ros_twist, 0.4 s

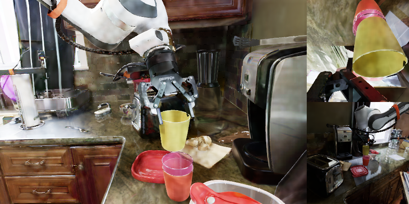R 490 -73 204, -9 -46 -88, 98 -22 1, 77. Camera 231 -399 365, 51 82 -27, 84 -54 -5

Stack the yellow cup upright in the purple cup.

twist: {linear: {x: -0.006, y: -0.014, z: -0.026}, angular: {x: -0.05, y: 0.01, z: 0.00}}
gripper: {position: 0.037}
